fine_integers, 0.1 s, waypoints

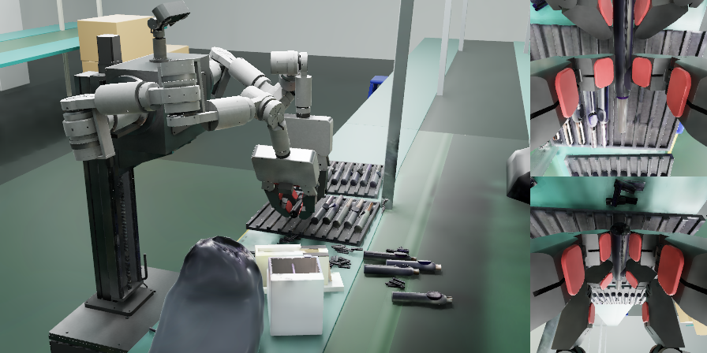R 424 31 85, -3 55 -83, -100 -3 1, 31. L 426 88 87, 1 -1 -100, -100 2 -1, 3. Camera 935 -1681 852, -32 88 -34, 94 34 0
42410,3121,8528,-19264,18683,5903,3053,42650,8849,8734,22005,-22413,163,286

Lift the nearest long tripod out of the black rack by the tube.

42218,3424,8046,-19362,18568,6055,0,42654,8902,8708,21852,-22556,99,0
